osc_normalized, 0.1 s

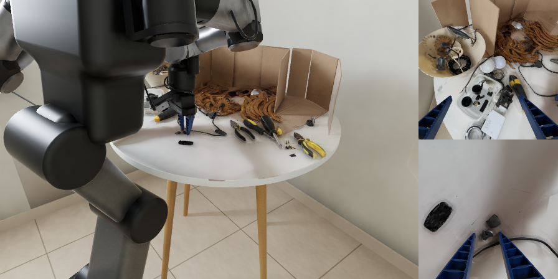R 301 33 15, 0 -1 -100, 34 94 -1, 36. L 332 312 193, 77 -23 -59, -26 -97 3, 101. Camera -418 -636 525, 69 54 -49, 62 -79 0

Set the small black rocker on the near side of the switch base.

[0.000, 0.003, -0.009, 0.000, 0.000, 0.000, 0.30, 0.000, 0.000, 0.000, 0.000, 0.000, 0.000, -1.00]
